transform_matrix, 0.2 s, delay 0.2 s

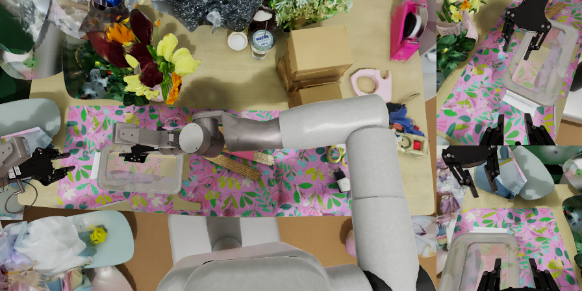R 368 231 141, 18 80 -58, 98 -21 2, 39. L 342 372 171, 19 -68 -71, -96 -27 0, 29. Camera 162 17 973, 20 -3 -98, -15 -99 0
right matrix: 0.104 0.978 0.181 0.368 0.567 -0.208 0.797 0.231 0.817 0.020 -0.576 0.141; gripper: 0.039
left matrix: 0.192 -0.963 0.189 0.342 -0.685 -0.270 -0.676 0.372 0.702 0.000 -0.712 0.171; gripper: 0.029

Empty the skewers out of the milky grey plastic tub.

done
